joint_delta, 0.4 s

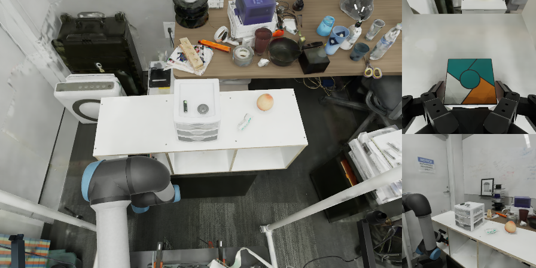R joints -172 -11 97 -217 -93 4, 658 212 25, 66 3 -75, 5 -100 0, 74. Camera 158 -86 1303, 45 0 -89, -1 -100 0

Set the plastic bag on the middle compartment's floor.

R502460562502501504501
